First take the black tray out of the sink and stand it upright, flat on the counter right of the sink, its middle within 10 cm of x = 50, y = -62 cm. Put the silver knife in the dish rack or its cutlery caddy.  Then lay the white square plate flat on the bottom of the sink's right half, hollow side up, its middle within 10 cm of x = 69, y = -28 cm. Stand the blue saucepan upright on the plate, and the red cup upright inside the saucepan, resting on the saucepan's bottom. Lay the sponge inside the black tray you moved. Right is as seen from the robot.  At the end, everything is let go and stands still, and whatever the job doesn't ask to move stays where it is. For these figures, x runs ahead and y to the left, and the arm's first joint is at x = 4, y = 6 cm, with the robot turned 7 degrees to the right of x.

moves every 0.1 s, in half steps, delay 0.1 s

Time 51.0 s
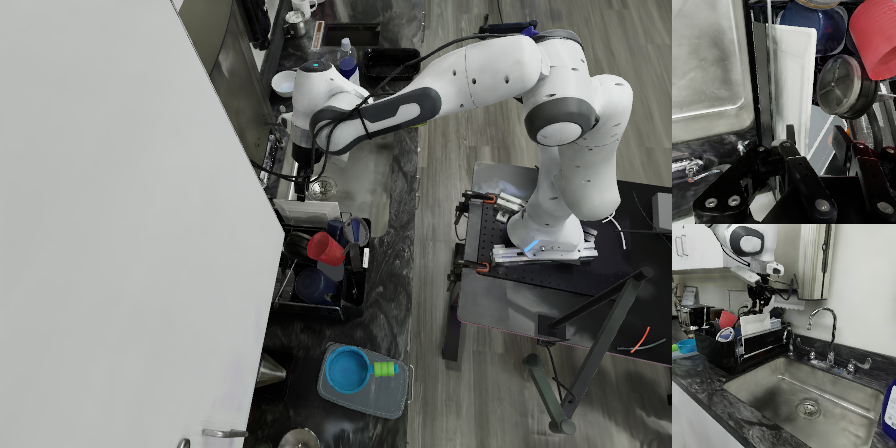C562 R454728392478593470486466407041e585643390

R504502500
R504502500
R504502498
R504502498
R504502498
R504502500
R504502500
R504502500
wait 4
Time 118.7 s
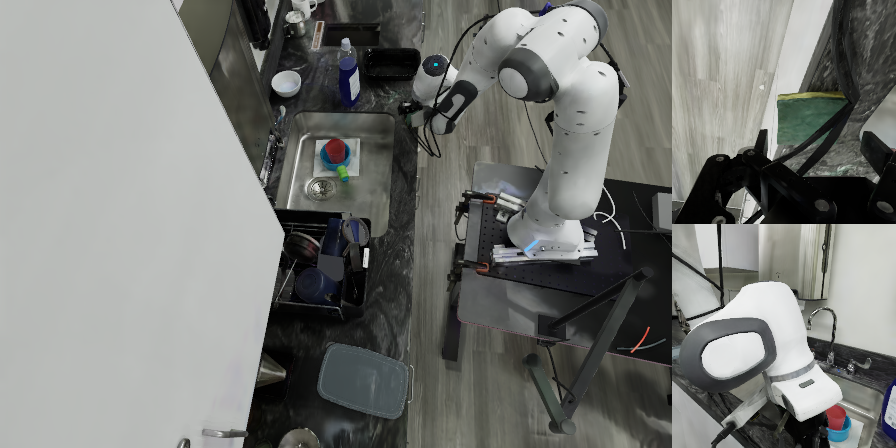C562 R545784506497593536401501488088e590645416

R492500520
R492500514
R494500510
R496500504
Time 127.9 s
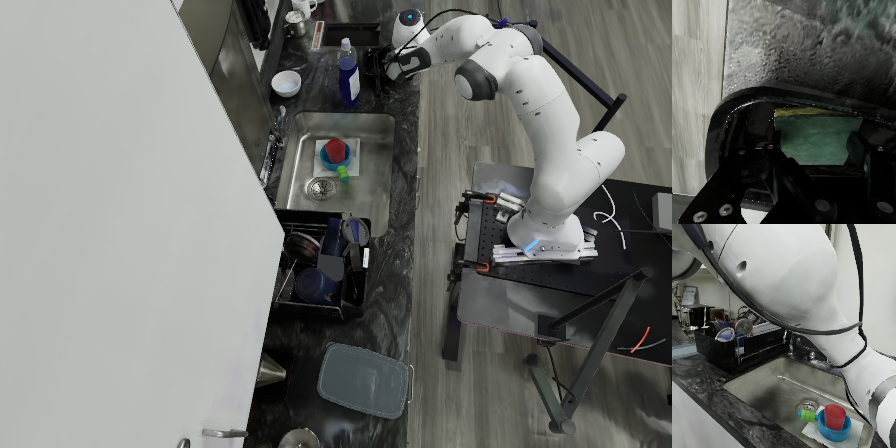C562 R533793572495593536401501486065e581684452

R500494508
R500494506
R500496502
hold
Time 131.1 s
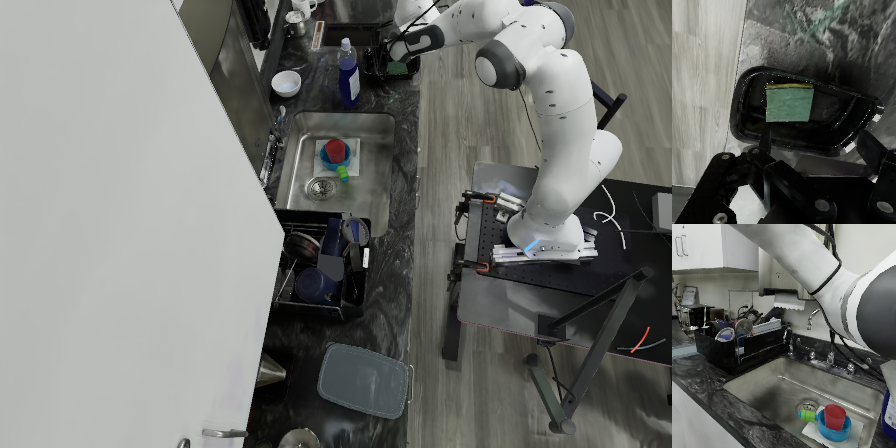C562 R531763560492592537401498484083e587660438

R514494488498504496500
R508490490
R504492494
R502496496
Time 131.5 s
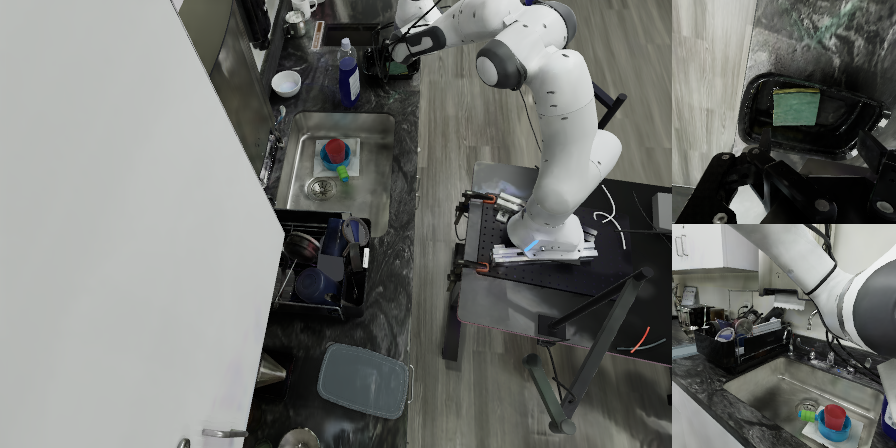C562 R533762559494593537401500486083e587659437

hold
hold
R498504502
R498502504
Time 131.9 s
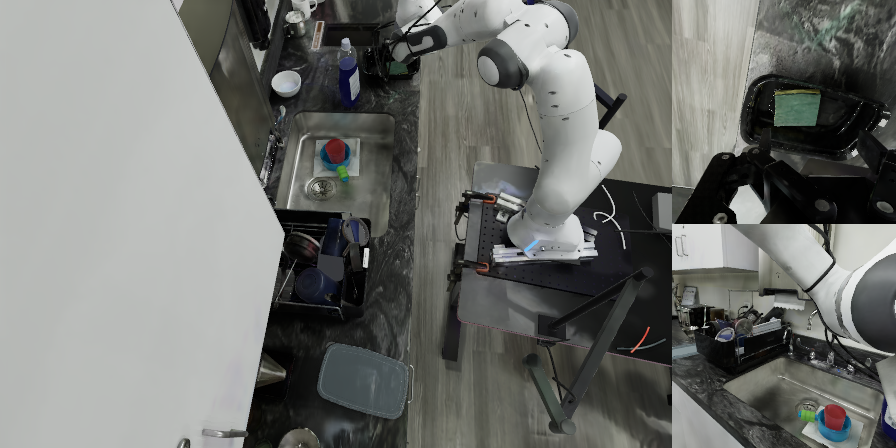C562 R534762558495593537401500486083e587659437

R498502504
R498502504
R498502504
R498502504
R498502504
R498502504
R498502504
R498502504
R498502504
R498502504
R498500504
R498500504
R498500504
R498500504
R498500504
R498498504
R498498504
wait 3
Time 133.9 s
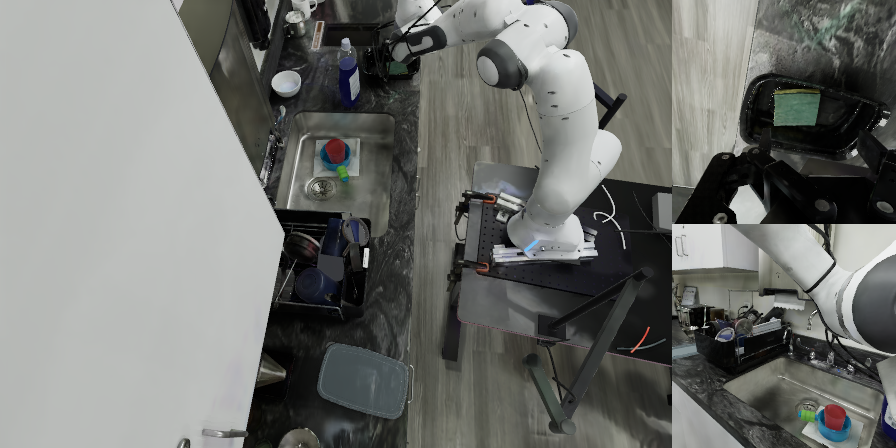C562 R533762558495593537401500486083e587659437

hold
hold
hold
hold
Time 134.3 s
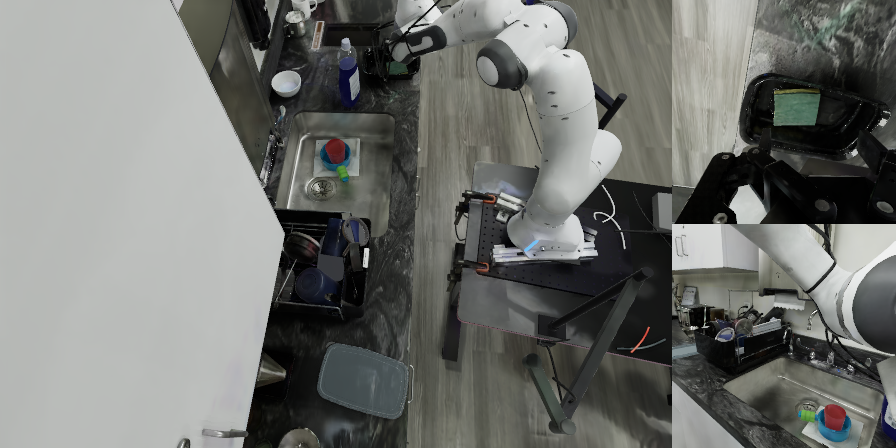C562 R533762558495593537401500486083e587659437

done
